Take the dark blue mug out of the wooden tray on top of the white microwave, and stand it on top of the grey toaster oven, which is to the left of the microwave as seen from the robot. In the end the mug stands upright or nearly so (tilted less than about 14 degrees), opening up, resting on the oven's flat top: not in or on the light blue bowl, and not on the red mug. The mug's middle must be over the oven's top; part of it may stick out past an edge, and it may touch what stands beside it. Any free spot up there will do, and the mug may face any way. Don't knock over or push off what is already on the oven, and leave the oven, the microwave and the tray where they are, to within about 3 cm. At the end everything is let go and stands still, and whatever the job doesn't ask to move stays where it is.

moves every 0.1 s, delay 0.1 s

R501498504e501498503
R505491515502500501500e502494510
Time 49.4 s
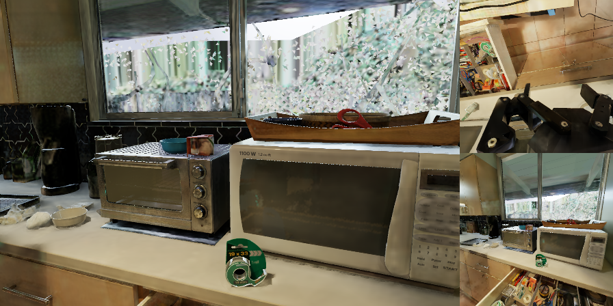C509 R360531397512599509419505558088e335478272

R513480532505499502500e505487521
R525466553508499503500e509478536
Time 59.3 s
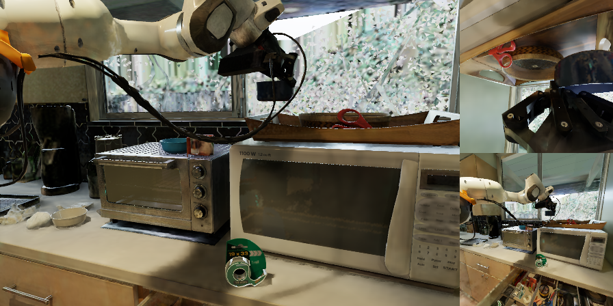C509 R538489449562562549438500578006e409493351

R422513576500488500493e471487514
R374519610500482500493e453479518
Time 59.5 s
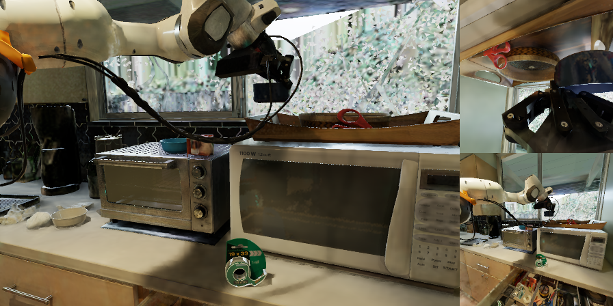C509 R531491457559563551434500575006e407493353

R394514588501485499493e460481513
R367518590501483499493e451475508
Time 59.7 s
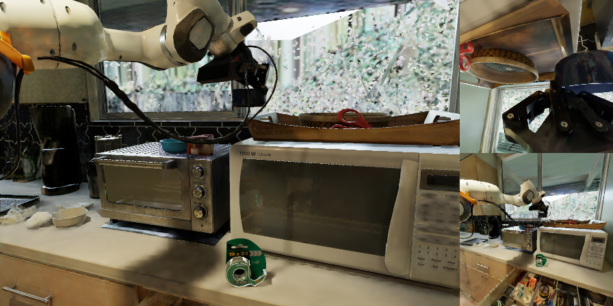C509 R511494478553563557427500568006e401491357

R346522582501480499494e445471500
R383517555501485499493e458475496
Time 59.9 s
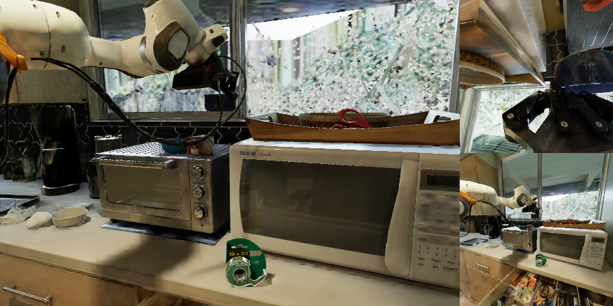C509 R492497492548563561421500561006e394488359

R360521552501483499493e453473492
R356521540502482499493e454473487
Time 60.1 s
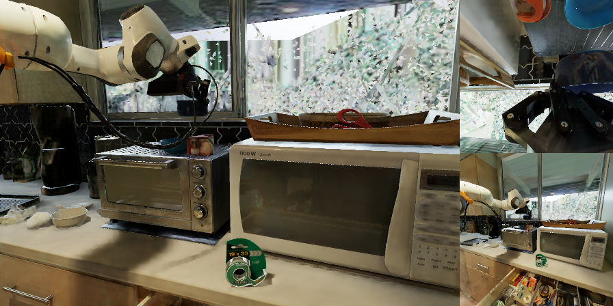C509 R470500503541563565415500553006e387485360

R395516524502487499493e466479487
R399515517502487499494e470481485
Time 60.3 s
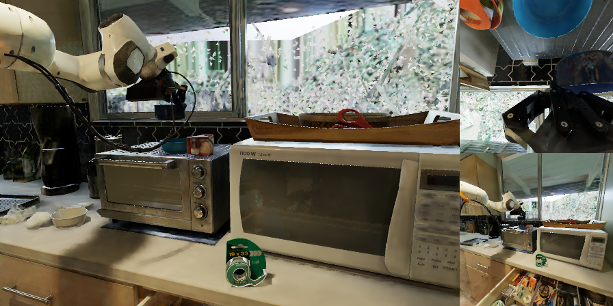C509 R448504511535563569411500545006e381483359

R430509506502491499493e479485486
R459504501502495499494e488489489
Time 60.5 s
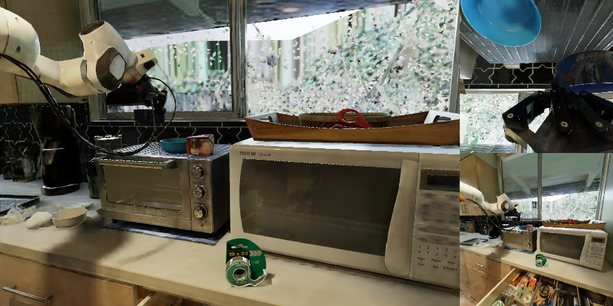C509 R435506514531564571408500540006e377480358

R481499499502497499493
R497496498503499498494
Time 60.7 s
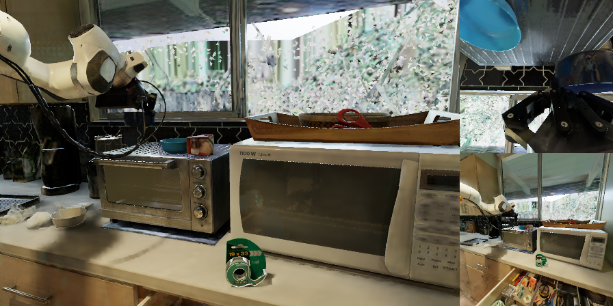C509 R430507513529564571408500538006e375479357

R502495500503499498493
R502495502503499498494
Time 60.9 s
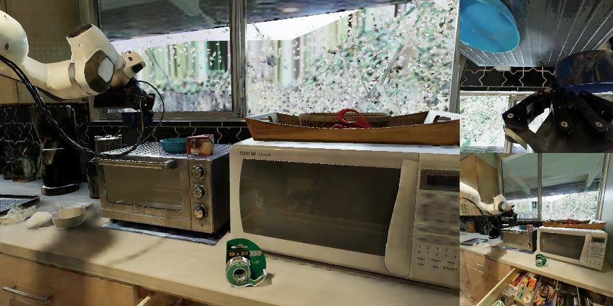C509 R431507513530564571408500539006e375479357

R500495503503499499494
R500495503503499499494
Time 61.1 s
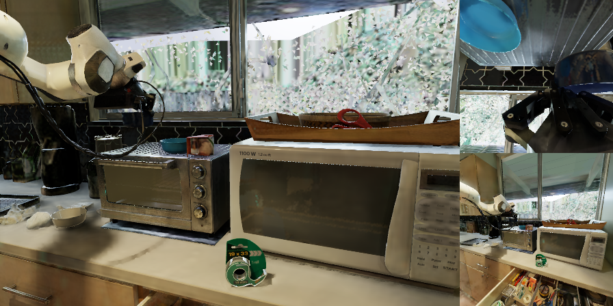C509 R431507513530563572408500538006e375479356

R500497502
R500498501
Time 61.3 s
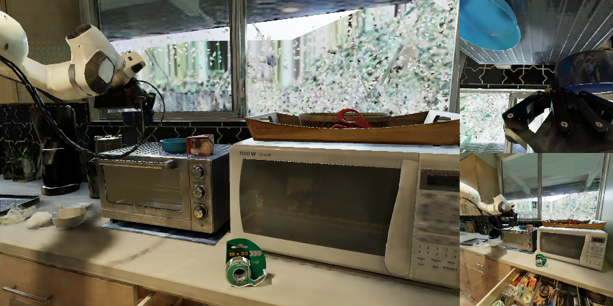C509 R431506513530562573408500538006e375479356

hold
hold
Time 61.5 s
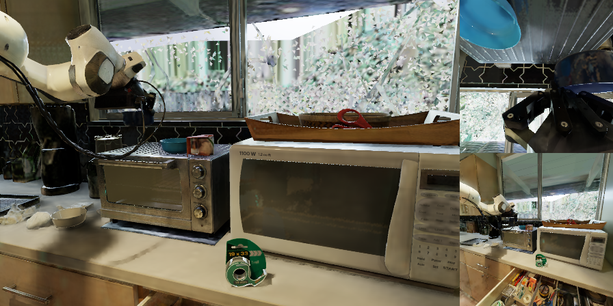C509 R431506513530562573408500538006e375479356

hold
hold
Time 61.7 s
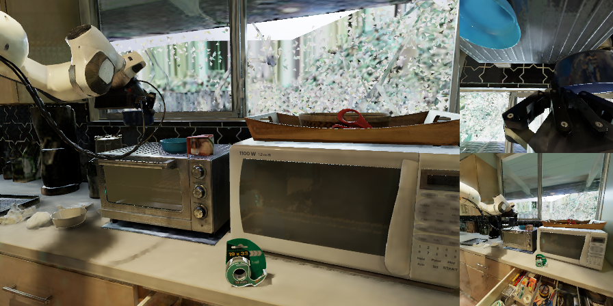C509 R431506513530562573408500538006e375479356

hold
hold
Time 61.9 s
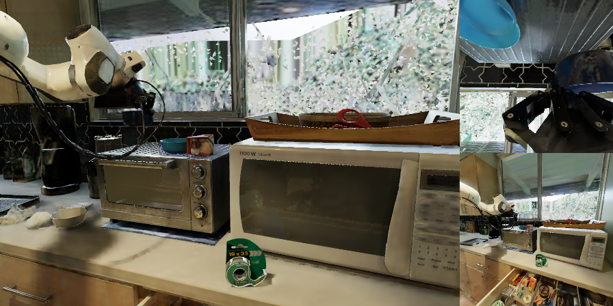C509 R431506513530562573408500538006e375479356

hold
R500515500
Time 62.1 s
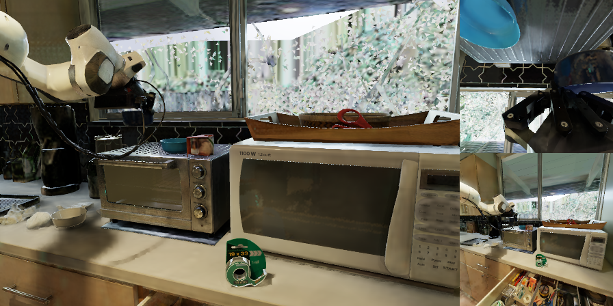C509 R431506513530562573407500538006e375479356

R500529500
R500538500
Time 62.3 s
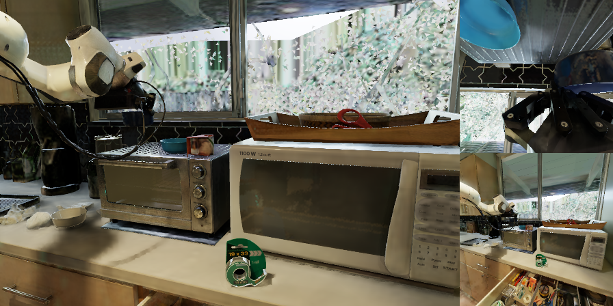C509 R431508513530562573407500538006e375479356

R500531500
R501528501
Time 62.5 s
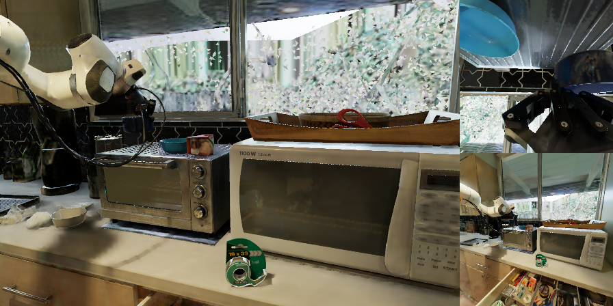C509 R430515513529562573407501537006e375479356

R502523502
R502521503
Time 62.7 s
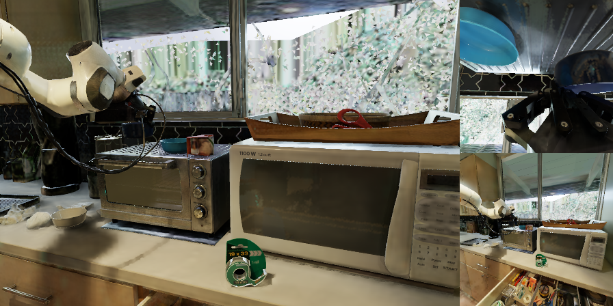C509 R430518512529562573407501537006e375479356

R503519504
R503517505
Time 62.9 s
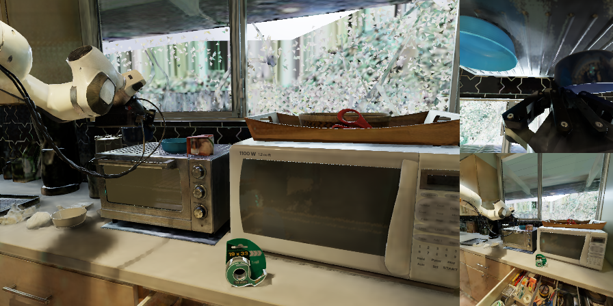C509 R430521512529562573407501536006e375479356

R504514505
R505512505
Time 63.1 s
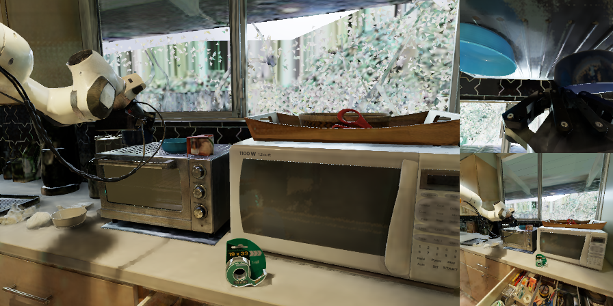C509 R429523512529562573407501536006e375479356

R505511505
R505511505
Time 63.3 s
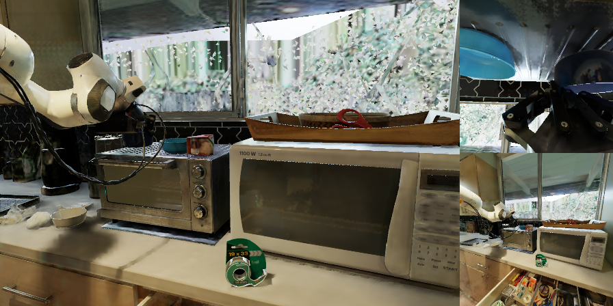C509 R429525512529562573407501536006e375479357

R505511506501503501494
R505508506501503501494
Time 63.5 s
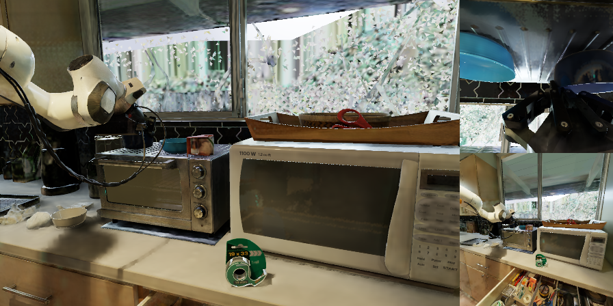C509 R430526512529562573407501536006e375479357

R504505506501503501494
R504502506
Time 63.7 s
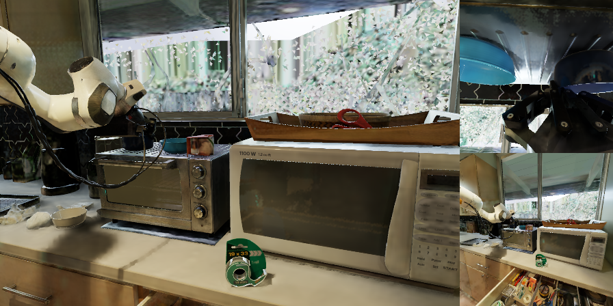C509 R430527512529563573407501536006e375479357

R503502506
R503502506
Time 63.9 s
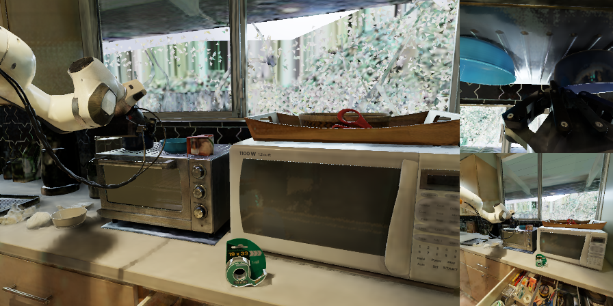C509 R430527512529563572407501536006e375479357

R503502506
R503502506
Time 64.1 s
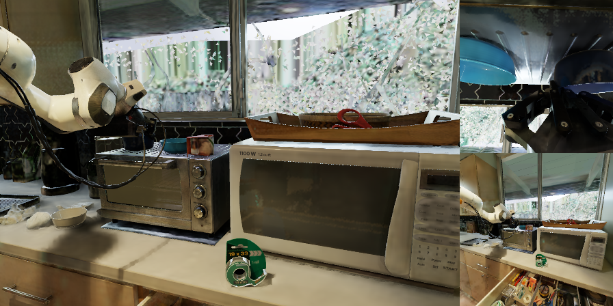C509 R430527512529562572407501537006e375479357

R502502506
R501501506
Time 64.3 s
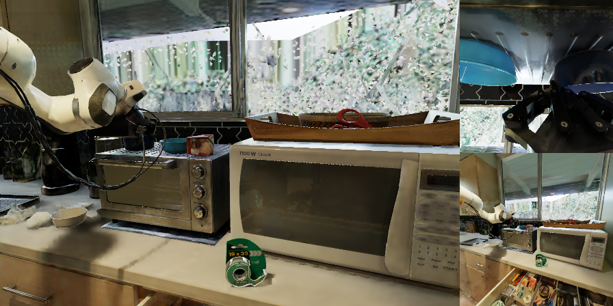C509 R430527512530562572408500538006e375479358

R501501505
R501501504
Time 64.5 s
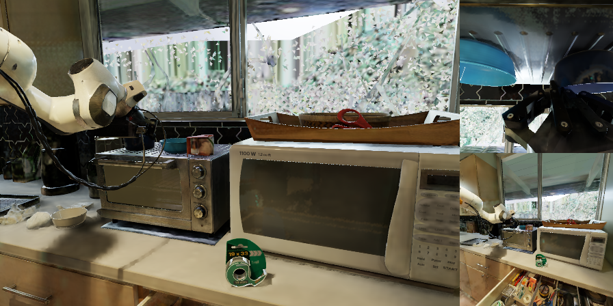C509 R431527513530562573408500538006e375480358

R501501502
hold
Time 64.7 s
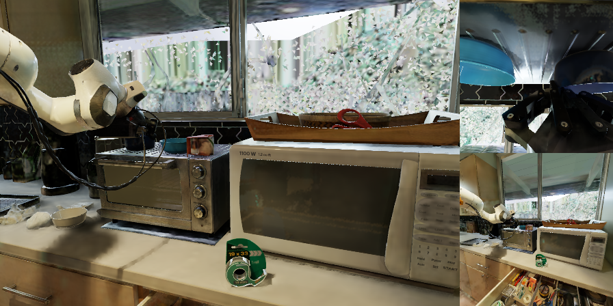C509 R431527514530562573408500538006e375480359

hold
hold
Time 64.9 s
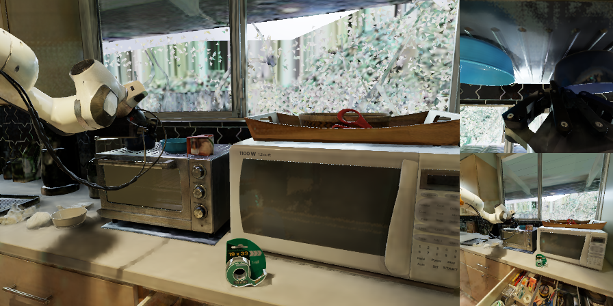C509 R431527514530562573408500538006e375481359

hold
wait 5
R500501498500499500531
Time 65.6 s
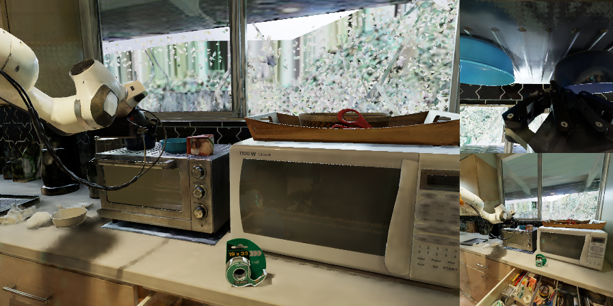C509 R431527514530562573408500538006e375481359

R500501498500499500531
R500501498500499500529
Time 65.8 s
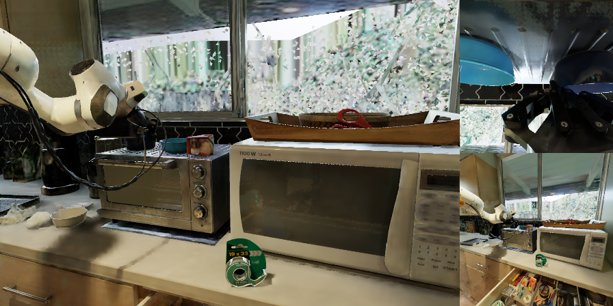C509 R431527514530562573408500538016e376481359

R499500498500499500521
R499499498500499500512
